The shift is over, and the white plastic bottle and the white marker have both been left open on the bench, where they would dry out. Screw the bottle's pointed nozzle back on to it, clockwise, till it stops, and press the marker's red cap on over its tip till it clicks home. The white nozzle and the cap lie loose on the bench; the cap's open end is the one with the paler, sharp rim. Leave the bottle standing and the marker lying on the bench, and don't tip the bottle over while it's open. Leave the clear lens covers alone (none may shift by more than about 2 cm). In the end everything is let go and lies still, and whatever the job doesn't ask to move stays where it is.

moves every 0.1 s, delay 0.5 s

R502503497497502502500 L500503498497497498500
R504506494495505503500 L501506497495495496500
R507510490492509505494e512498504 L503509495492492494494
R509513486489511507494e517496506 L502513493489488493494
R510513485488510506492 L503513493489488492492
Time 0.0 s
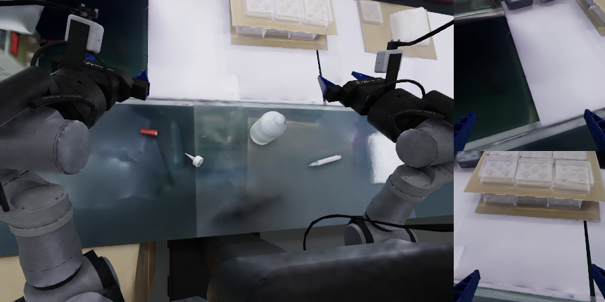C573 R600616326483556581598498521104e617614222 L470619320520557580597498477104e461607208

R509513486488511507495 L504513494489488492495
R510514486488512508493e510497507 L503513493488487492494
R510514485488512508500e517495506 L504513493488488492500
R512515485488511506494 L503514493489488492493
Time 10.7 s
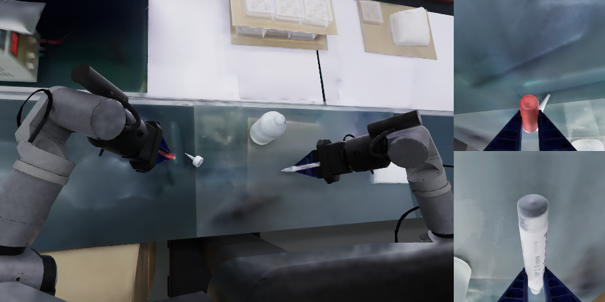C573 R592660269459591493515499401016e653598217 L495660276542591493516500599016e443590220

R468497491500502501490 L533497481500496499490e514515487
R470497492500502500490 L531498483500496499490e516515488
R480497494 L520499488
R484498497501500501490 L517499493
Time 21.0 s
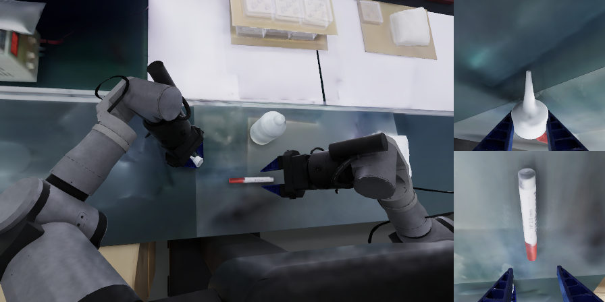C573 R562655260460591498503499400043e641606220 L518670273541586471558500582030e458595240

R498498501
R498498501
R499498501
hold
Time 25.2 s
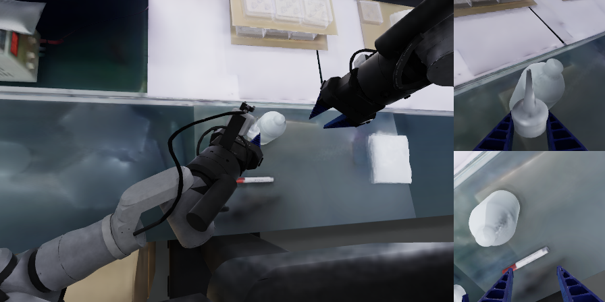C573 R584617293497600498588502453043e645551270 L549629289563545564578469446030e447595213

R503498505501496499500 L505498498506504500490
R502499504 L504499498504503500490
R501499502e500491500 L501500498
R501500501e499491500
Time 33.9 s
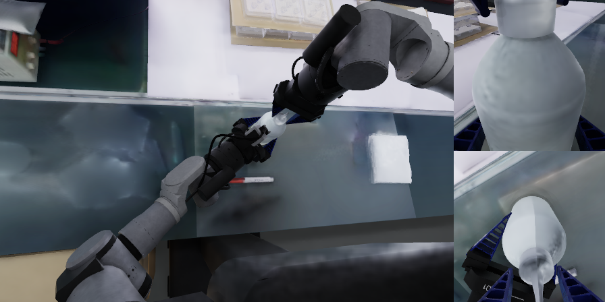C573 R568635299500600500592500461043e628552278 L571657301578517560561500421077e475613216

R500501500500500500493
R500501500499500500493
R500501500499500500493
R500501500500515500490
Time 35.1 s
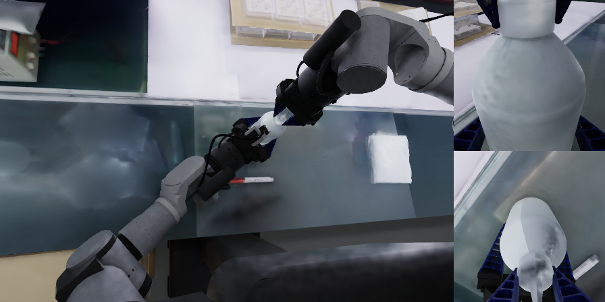C573 R569637299501600500568499427031e629555278 L571657301578517560561500421077e475613216

R500501500500535500490e504513496
R500500499500520500490
R500500500500504500490
hold
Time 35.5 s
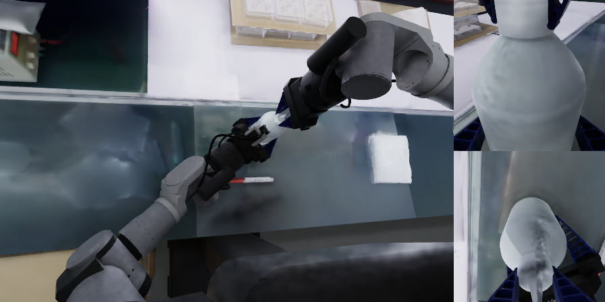C573 R569637299501600500519500402031e632557276 L571657301578517560561500421077e475613216

hold
R500500500500500500518 L500500500500500500514
R500500500500500500518 L500500500500500500509
R500500500500500500513 L501500500500500500505
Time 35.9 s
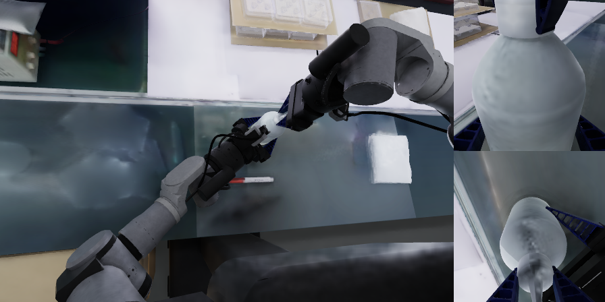C573 R569637299501600500482500402032e633560275 L571657301578517560561500421077e475613216

hold
hold
hold
hold
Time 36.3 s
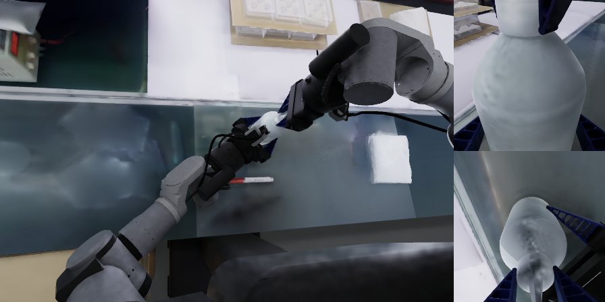C573 R569637299501600500482500402041e633560275 L571657301578518560561500421083e475613216

R500490500 L500499500500500500518
R500481500 L500499500500500500518
R500469502500500500506 L494497495500500500511
R501464502500500500506 L487496491
R500468503 L487497490
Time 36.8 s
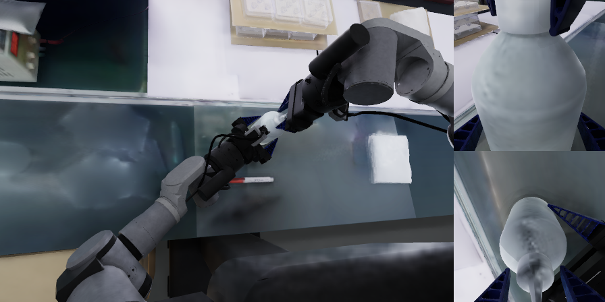C573 R569637299501600500482500402048e633559275 L571657301578518560561500421086e475613216

R509474501501500500505 L482494487
R518477499 L476491483
R519479499 L475491483
R511487499 L487493489
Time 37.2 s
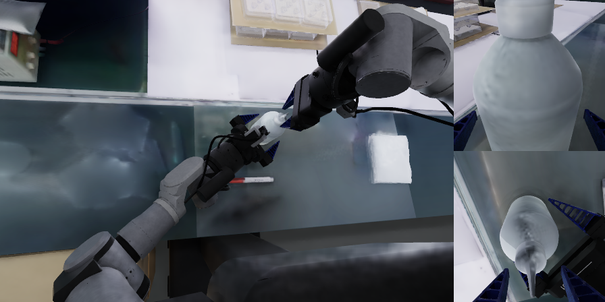C573 R569629298501600499482499402052e634556276 L570656300578518560561500421103e473612215

R510491500 L489494492
R513492499e512486494 L488494491
R513492499e513485493 L487495492
R511494500 L490495493
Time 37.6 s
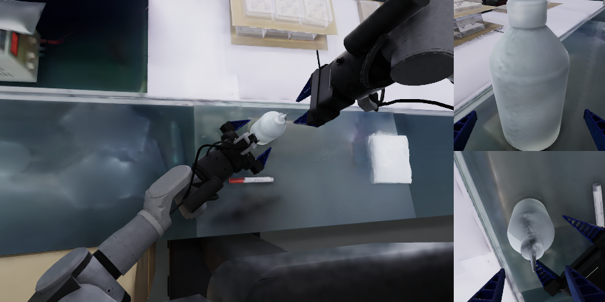C573 R573619298501600499482499402058e637550275 L562654294578518560561501421103e466609209

R509495499 L492496495
R507496499 L493497496
R506497500 L494497497
R506497499 L495497497
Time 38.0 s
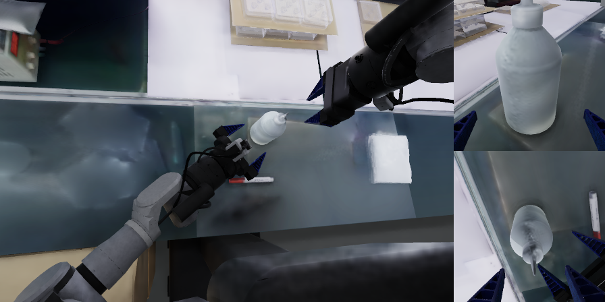C573 R578615298500600499482499402058e641547273 L557652290578518560561500421103e461607205

R506497499 L495497497
R505497499 L495498497
R504498499e504491496 L495498498
R503499500e503492497 L497498499
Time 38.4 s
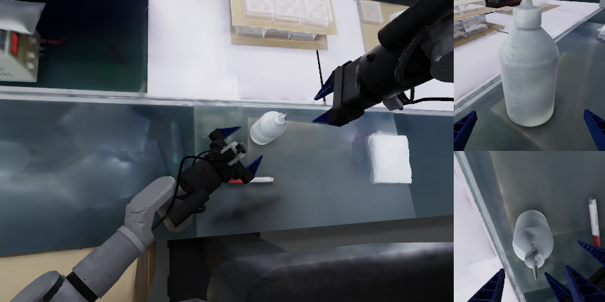C573 R581613298501600499482500402058e644544271 L554651288578518560561500421103e459605202

R502499501
hold
hold
hold
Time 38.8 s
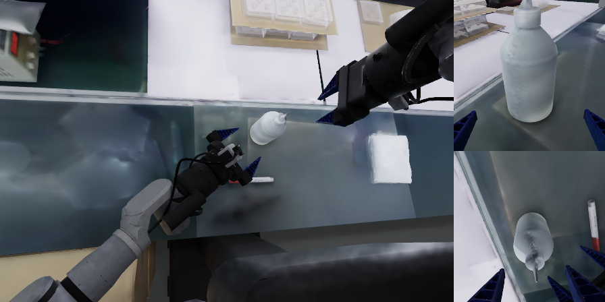C573 R583612297500600499482499402058e645543270 L552651286578518560561500421103e458604201

hold
hold
hold
hold
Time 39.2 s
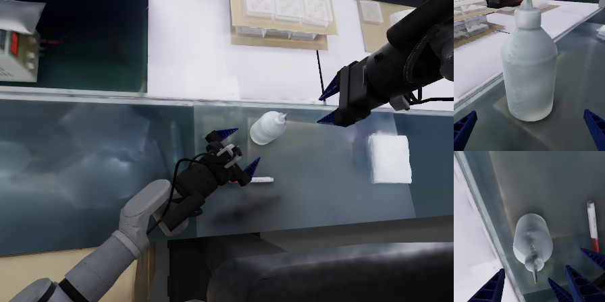C573 R583612297501600499482499402058e646542270 L552650286578518560561500421103e457604201

hold
hold
hold
hold
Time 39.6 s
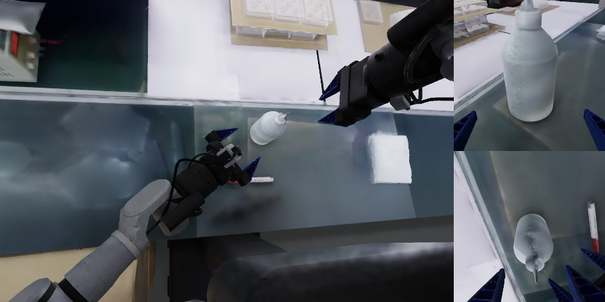C573 R583612297501600499482500402058e646542270 L552650286578518560561500421103e457604201

hold
hold
hold
hold
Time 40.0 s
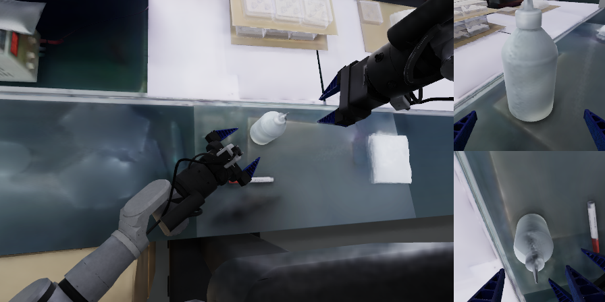C573 R583612297501600499482500402058e646542270 L552650286578518560561500421103e457604201

done
